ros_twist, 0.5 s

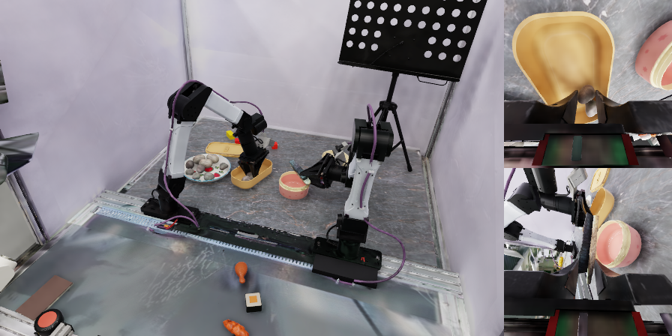R 246 -119 104, 30 94 -18, 33 -28 -90, 32. L 290 96 27, 13 -28 -95, -40 -89 21, 35. Camera -778 -256 817, 79 26 -56, 32 -95 0

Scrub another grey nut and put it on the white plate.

right_twist: {linear: {x: 0.000, y: 0.000, z: 0.000}, angular: {x: 0.00, y: 0.00, z: 0.00}}
right_gripper: {position: 0.000}
left_twist: {linear: {x: 0.013, y: 0.021, z: 0.128}, angular: {x: -0.05, y: -0.15, z: 0.10}}
left_gripper: {position: 0.000}
